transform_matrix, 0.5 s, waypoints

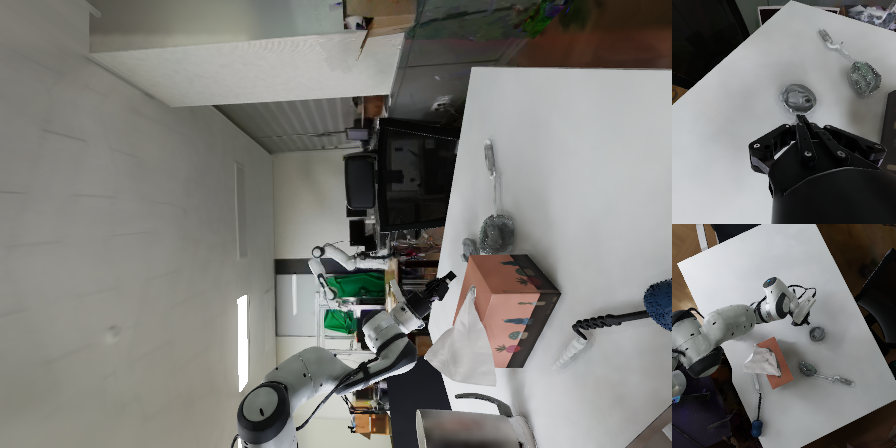R 729 37 68, 35 -57 -74, -84 -54 1, 0. Camera 97 -619 368, 82 57 7, 5 6 -100
matrix: 0.407 -0.842 0.354 0.729 -0.623 -0.539 -0.566 0.037 0.668 0.010 -0.745 0.068; gripper: 0.000

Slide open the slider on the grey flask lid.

matrix: 0.399 -0.846 0.352 0.751 -0.627 -0.532 -0.569 0.014 0.669 0.007 -0.743 0.061
